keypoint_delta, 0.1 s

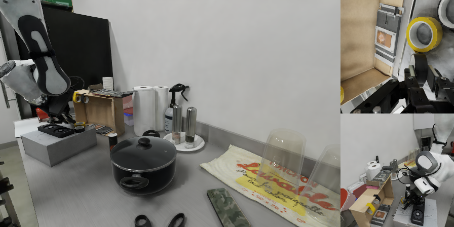R -502 303 797, 15 76 63, -19 64 -74, 18. Camera 441, 1 30 95, 100 -3 0

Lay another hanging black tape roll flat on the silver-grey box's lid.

R500500500503490511497510489
